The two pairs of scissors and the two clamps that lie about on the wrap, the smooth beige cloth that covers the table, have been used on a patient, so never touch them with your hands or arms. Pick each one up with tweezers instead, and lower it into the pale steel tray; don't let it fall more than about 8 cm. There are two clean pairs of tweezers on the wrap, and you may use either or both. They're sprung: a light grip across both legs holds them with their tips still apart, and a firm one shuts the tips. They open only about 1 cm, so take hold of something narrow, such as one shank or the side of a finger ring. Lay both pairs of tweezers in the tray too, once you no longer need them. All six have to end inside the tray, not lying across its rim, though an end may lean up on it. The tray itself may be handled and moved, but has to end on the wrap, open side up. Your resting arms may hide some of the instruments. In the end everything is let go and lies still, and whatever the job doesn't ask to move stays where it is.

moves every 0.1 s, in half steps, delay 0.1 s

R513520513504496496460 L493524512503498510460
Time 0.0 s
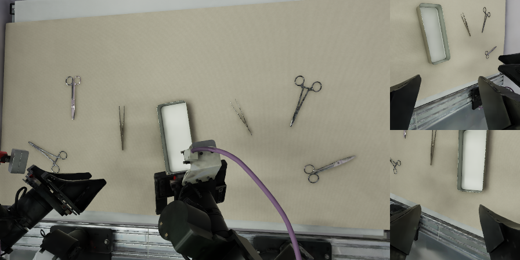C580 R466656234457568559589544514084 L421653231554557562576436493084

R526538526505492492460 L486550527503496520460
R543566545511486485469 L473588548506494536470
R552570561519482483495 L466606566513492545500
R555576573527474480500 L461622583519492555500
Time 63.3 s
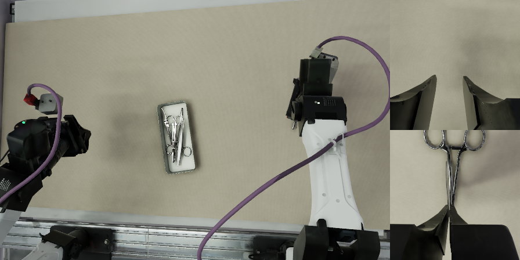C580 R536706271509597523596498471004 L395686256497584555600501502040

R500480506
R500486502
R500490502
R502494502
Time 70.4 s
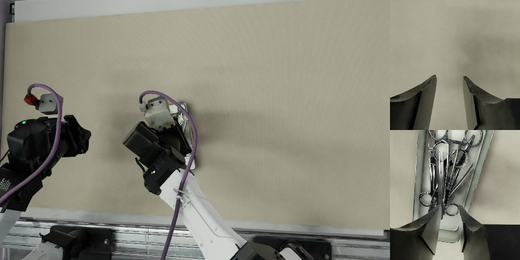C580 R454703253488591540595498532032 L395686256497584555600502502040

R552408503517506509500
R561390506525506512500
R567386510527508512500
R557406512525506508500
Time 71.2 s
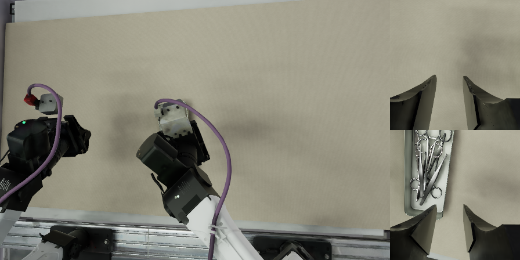C580 R465687251486585550596500527039 L395686256497584555600502502040

R512478507508498501500
R510478507508498501500
R510476507508498501500
R507474510508500503500
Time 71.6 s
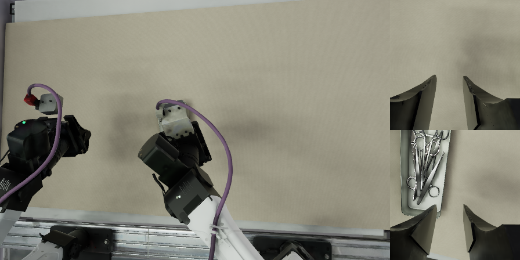C580 R466687251487585550596499527039 L395686256497584555600502502040

R504480508506500502500
R500490506
R498500504
R496502502
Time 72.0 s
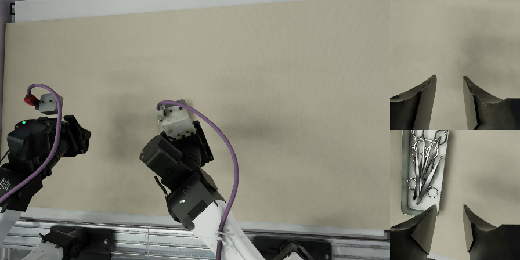C580 R467684252486584553596499527039 L395686256497584555600502502040

R496502502
R496502502
R496502502
R496502502
R496502502
R496502502
R496502502
R496502502
R496500502
R496500502
R496498502
hold
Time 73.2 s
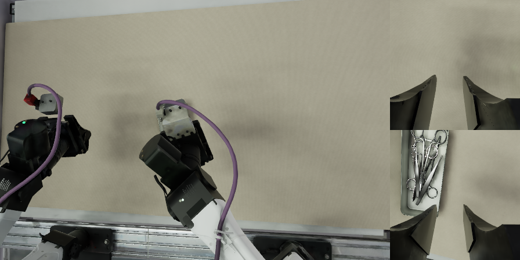C580 R467684252486584553596498528039 L395686256497584555600502502040

hold
hold
hold
hold
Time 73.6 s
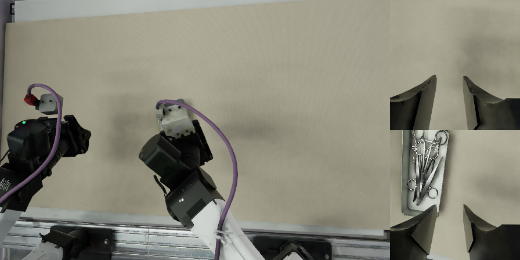C580 R467684252486584553596498528039 L395686256497584555600502502040

hold
hold
hold
hold
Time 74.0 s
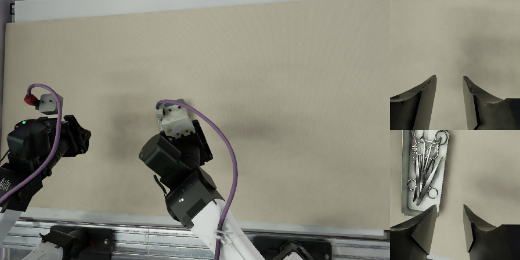C580 R467684252486584553596498528039 L395686256497584555600502502040

hold
hold
hold
hold
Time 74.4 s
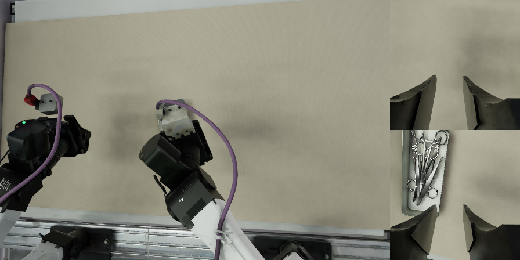C580 R467684252486584553596498528039 L395686256497584555600502502040

hold
hold
hold
hold
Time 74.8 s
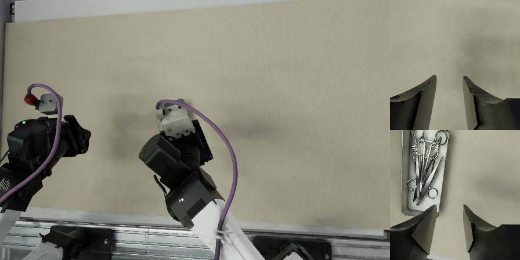C580 R467684252486584553596498528039 L395686256497584555600502502040

done
